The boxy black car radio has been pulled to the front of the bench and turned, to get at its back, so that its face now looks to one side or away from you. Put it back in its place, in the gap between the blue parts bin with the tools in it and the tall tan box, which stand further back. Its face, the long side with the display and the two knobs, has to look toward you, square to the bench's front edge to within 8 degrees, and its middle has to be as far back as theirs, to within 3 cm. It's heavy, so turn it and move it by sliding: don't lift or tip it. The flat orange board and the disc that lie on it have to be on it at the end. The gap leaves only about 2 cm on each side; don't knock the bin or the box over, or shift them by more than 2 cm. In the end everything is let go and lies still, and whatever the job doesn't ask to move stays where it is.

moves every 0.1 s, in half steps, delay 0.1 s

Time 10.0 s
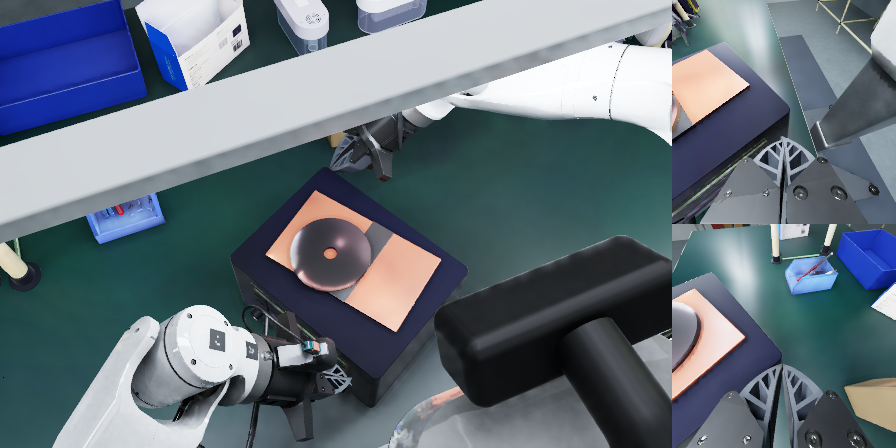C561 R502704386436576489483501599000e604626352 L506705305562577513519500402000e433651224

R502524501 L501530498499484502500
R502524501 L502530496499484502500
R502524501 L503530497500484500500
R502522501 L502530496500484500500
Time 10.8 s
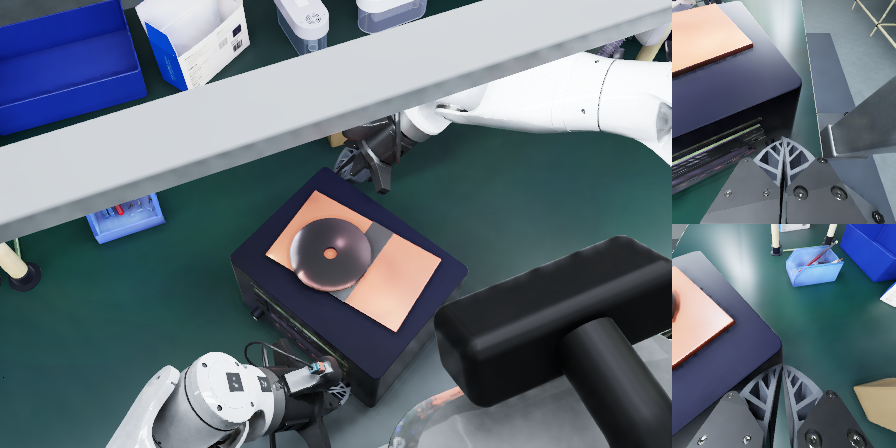C561 R502712386436576489483501599000e602630352 L506716305557578526541501409000e438652215

R502524501 L499532497498484499500
R502524501 L499532497499484497500
R502522501 L501534498501482498500
R503522499 L502534496501482498500
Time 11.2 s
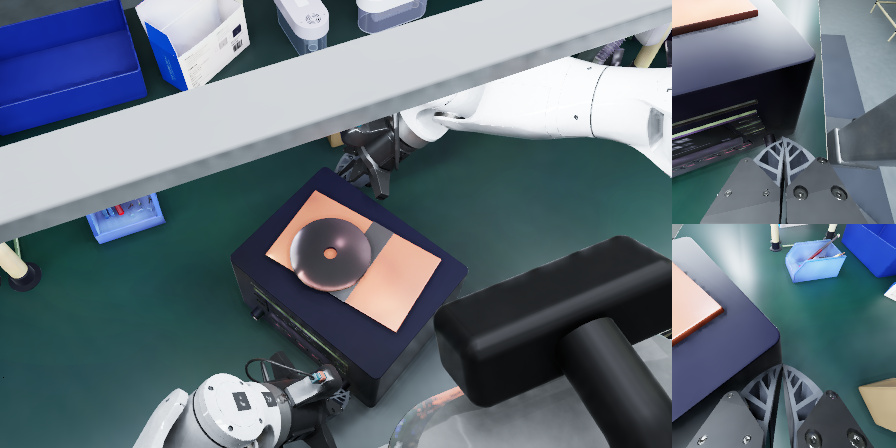C561 R502716386436576489483501599000e600631352 L506722305554577533551501414000e442653212

R496520494 L508524501499490497500
R490516487 L511516511
R487506484 L511500515
R500500500 L500500500
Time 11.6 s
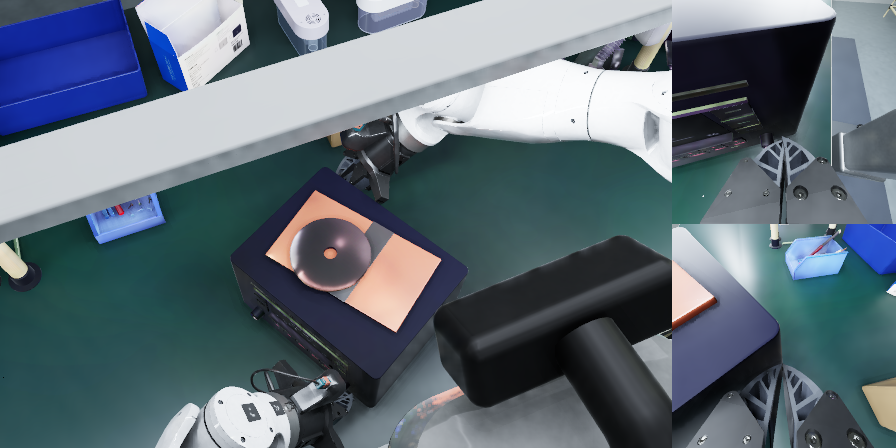C561 R502717386436576489484501599000e600632351 L507726306553577536557500418000e445656210

R500500500 L500500500
R504508502
R506510502
R504508502
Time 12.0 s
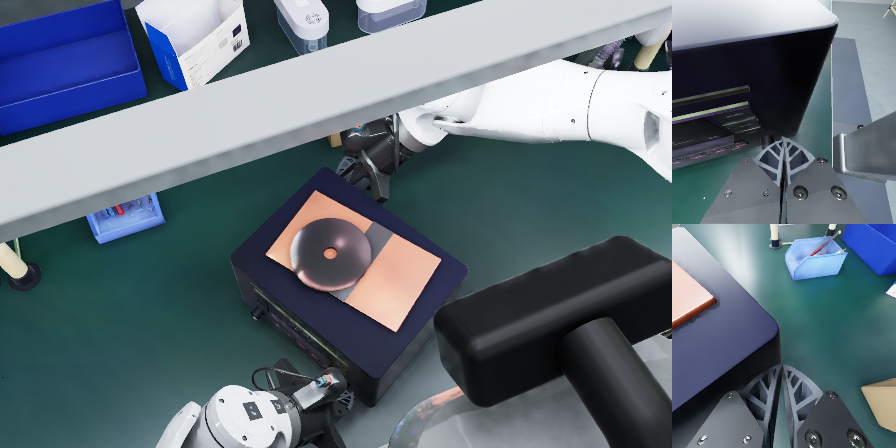C561 R502718386436576489483500599000e600632351 L508726306553577536557500418000e445656210

R501504498
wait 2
L506500507
R503502499501500498500 L512500514
R498494495 L513492516
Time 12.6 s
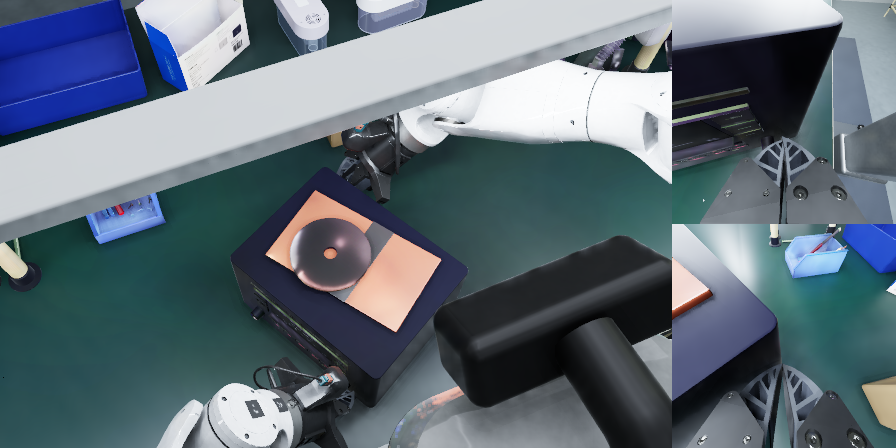C561 R503718386436576489483500599000e600632351 L508726307553577536557500418000e446657211

R492486492 L511484515
R488480486 L510480513500504500500
R485476485 L512478514501506498500
R485478485 L513476516503508497500
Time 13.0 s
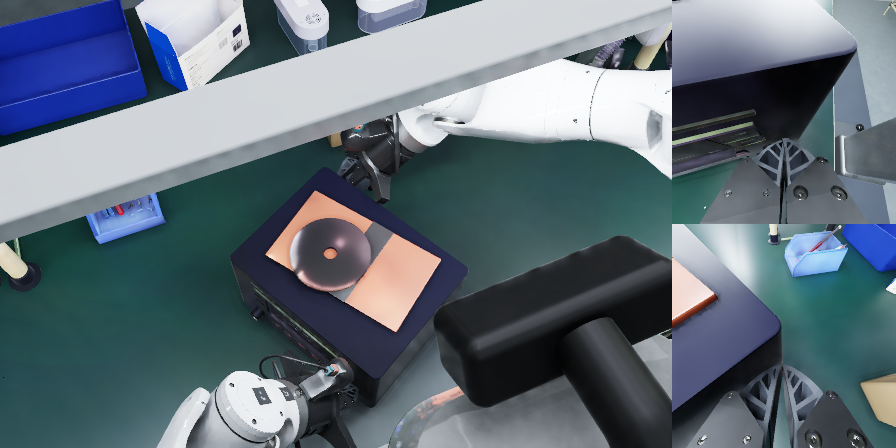C561 R503717385437577490484500599000e600632352 L509725308552578534556498417000e446659213

R488482488 L516474520505508498500
R485484494 L514470519507510499500
R482484492 L513466516508512497500
R475482492 L513462516508514497500
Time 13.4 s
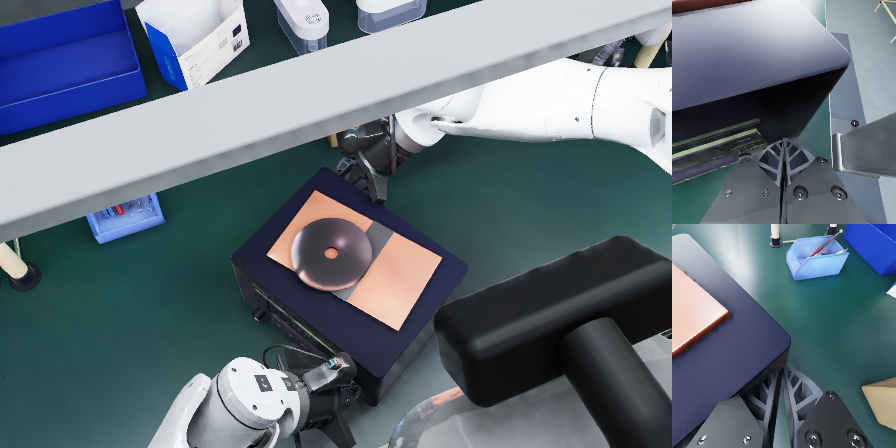C561 R502715384438578490484500599000e601631352 L510724308554579530551497414000e444660217

R470478490 L513462516508514497500
R465474485 L512462514506516496500
R459472483 L510462513506518496500
R456468480498496506500 L510464513507516499500
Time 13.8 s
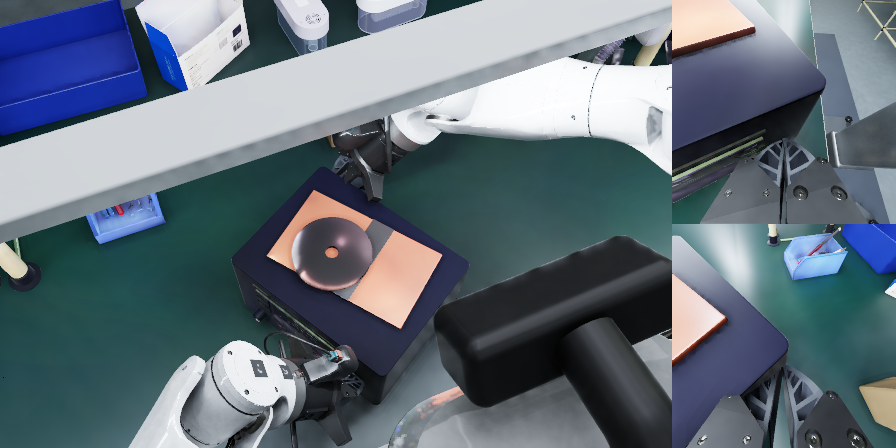C561 R500714385439579491486500599000e600630352 L511719309557578524542497409000e442660220

R453468478497496507500 L508466512507514499500
R452468475497496507500 L508466512505516498500
R500500500500500500500 L500500500500500500500
R500500500 L500500500500500500500
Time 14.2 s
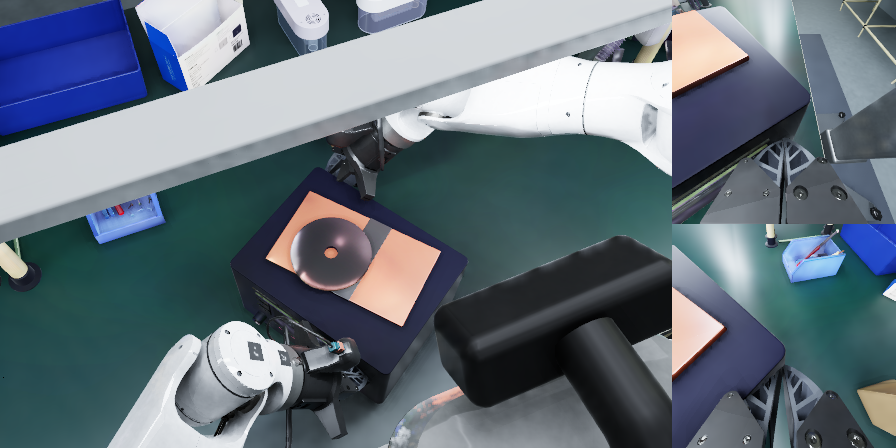C561 R498713385440579492486500599000e598630352 L512715309560578519534497406000e440659224

L499498497
R498498499 L497504501
L498508499
L498506499
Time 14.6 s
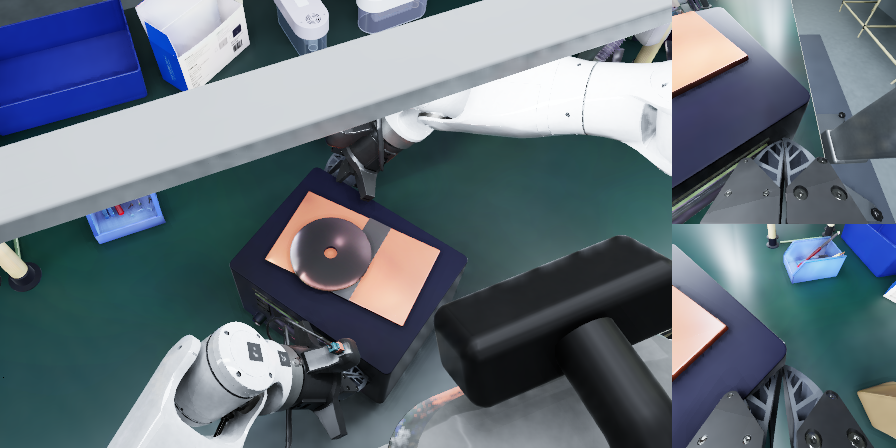C561 R498713385440579492486500599000e598630352 L512716309560578519533498406000e439659224

hold
hold
R503494508498498506500 L494502489503504499500
R510490517495494511500 L487502479507508499500
R511494515497498507500 L485502483504504500500
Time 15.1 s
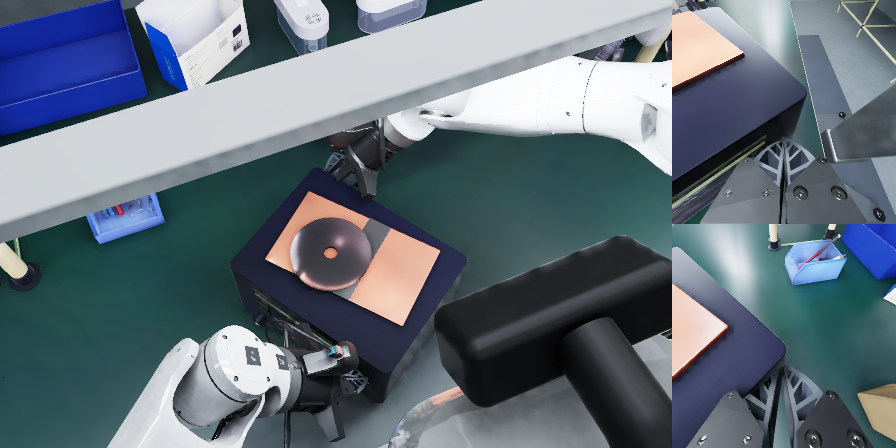C561 R498712385438577489483500599000e598630352 L512716308561577520531499405000e439658223

R510500513 L495510491499494502500
R504498502 L503518497499486502500
R503496499 L506524496500482500500
R504496502 L508524492498482499500
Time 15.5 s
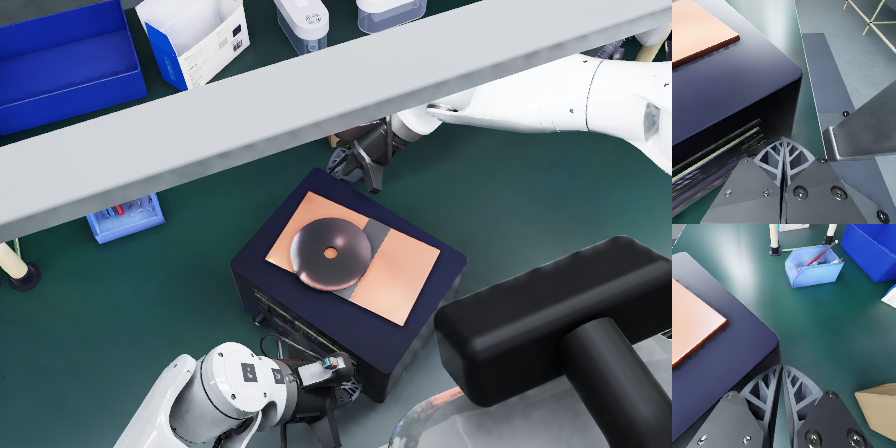C561 R500712386436576488483501599000e599630352 L510719307559577524536501407000e439656220

R504496502 L506524492498482499500
R503494503 L507522494501482498500
R501494503 L507524494499480497500
R502494501 L507524494499480497500
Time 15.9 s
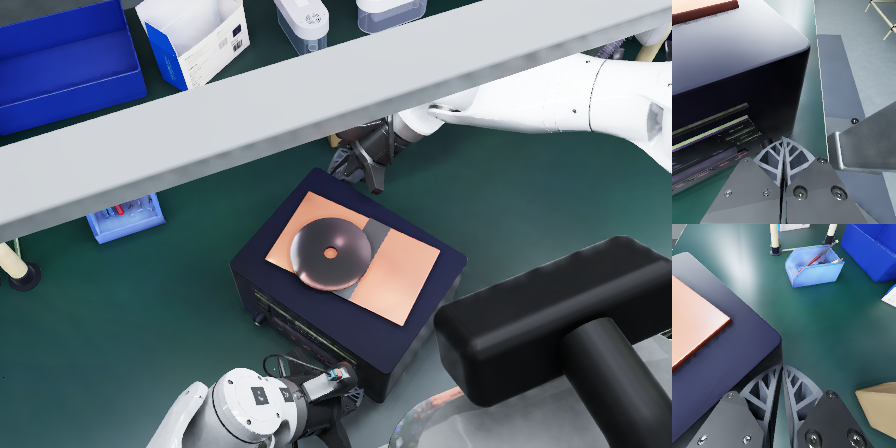C561 R500711386436576488483501599000e600630352 L511724306556577531548501413000e443657214

R498500495 L507520503499484497500
R491504490 L511514509498486499500
R490496487 L512498514500494500500
R491488485 L513486510501504498500
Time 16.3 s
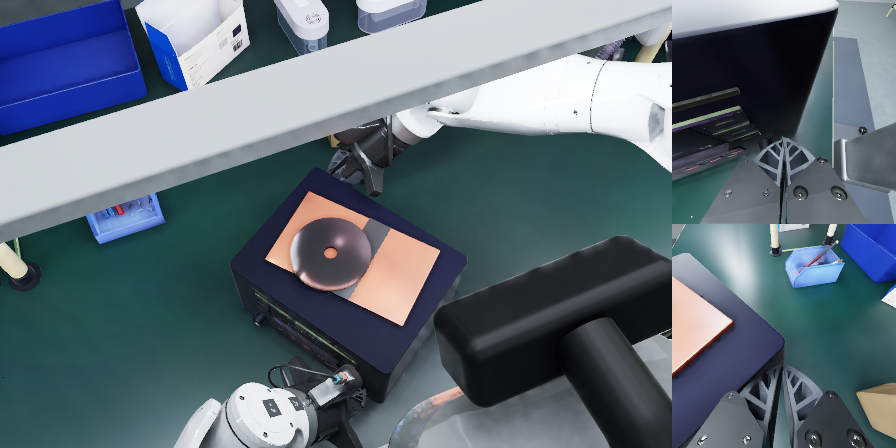C561 R499712384436576489484501599000e600630352 L513727307552577537558500418000e447659212

R491482490 L507480514502510501500
R488478488 L505480513502510501500
R484476487 L506482516502508501500
R483476484 L508480516503506499500
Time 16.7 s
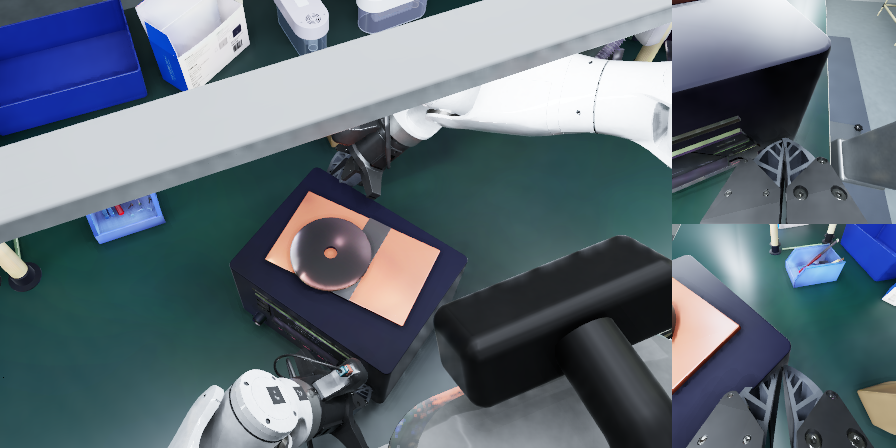C561 R499710384438578490485501599000e601629352 L514725308554578533553499415000e447661215

R477476482500496504500 L508476516505508498500
R471478481498496506500 L506470516505512498500
R466478482498496506500 L505464515505516498500
R463478480498494506500 L503464514507516499500
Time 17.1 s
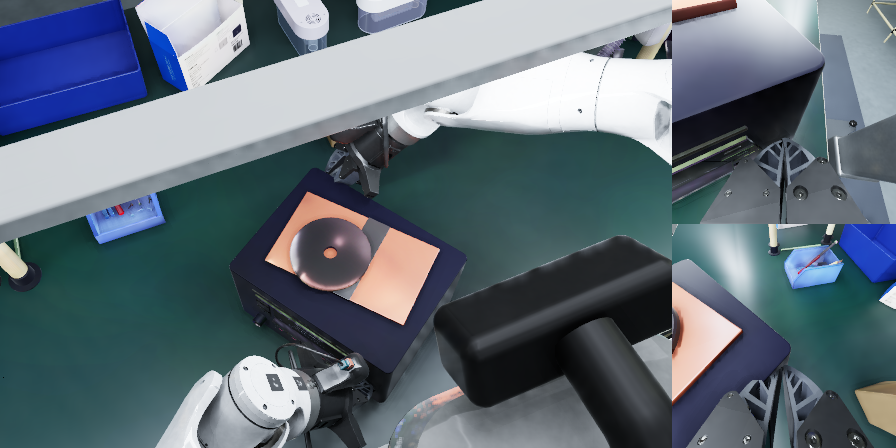C561 R499709384438578491486500599000e601628352 L514723308556578528547498412000e445661218

R458476476498494506500 L503464514507518499500
R456476475498494506500 L502464512504518500500
R454476474498494506500 L499466513504516500500
R454476474497496507500 L499466513504516500500
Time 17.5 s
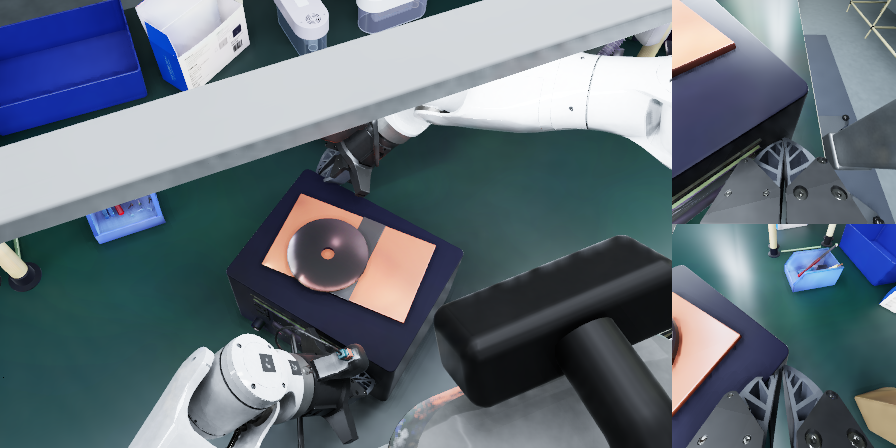C561 R495708383439579492486500599000e599628353 L515718309560577522536498407000e441660223

R500500500500500500500 L500500500500500500500
R500500500 L500500500500500500500
L499498497
L502516501
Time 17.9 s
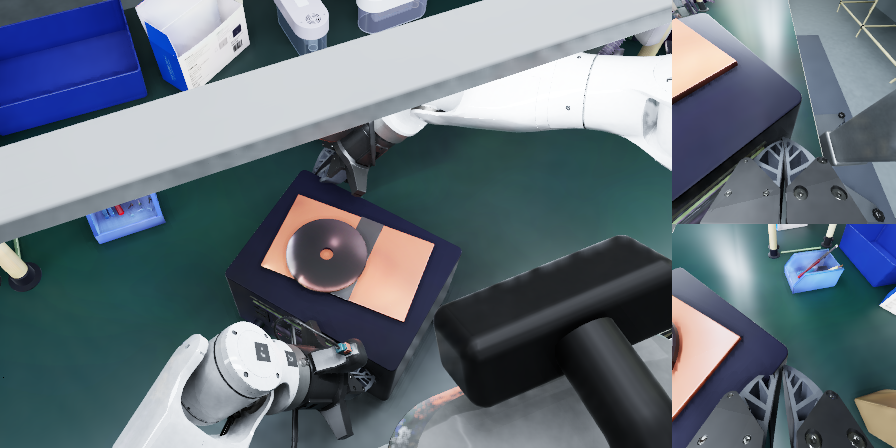C561 R495707383439579492486500599000e598628353 L514715309561577519532498405000e440660225

L503514499
L502506496
hold
hold
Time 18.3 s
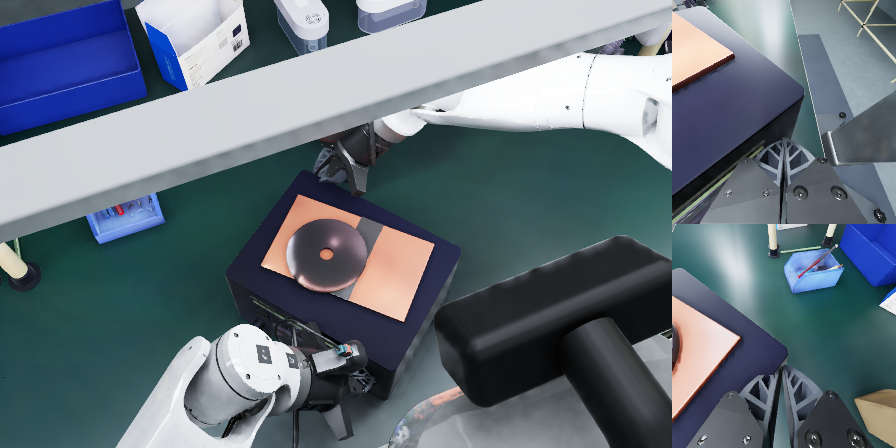C561 R495707383439579492486500599000e598628353 L515717309560577519532499405000e440660225

R511502500499502502500 L489500500
R523504501 L478502502500496500500
R532506502 L468504504
R534508506 L469504502499496502500
R535510504500504500500 L469504502499496502500
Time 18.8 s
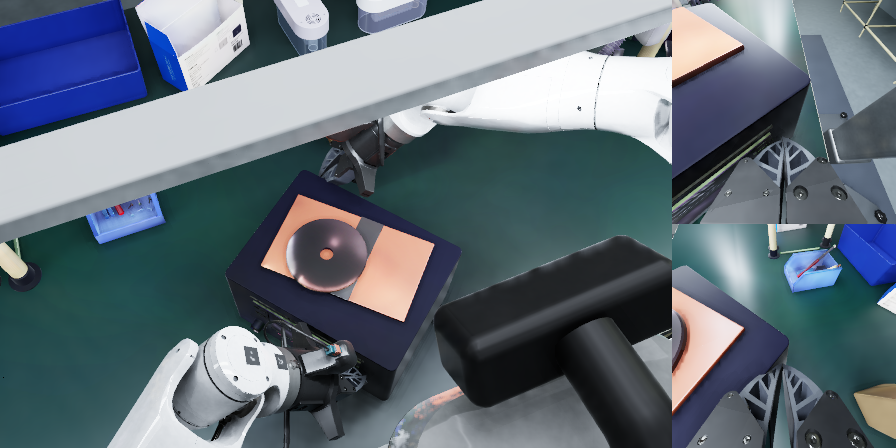C561 R498707383438578492486500599000e602628352 L511717309560577521534499406000e439658224

R534510497 L471504507
R530510491 L471504512500496500500
R529510488 L472504514
R531512487 L474504515500496500500
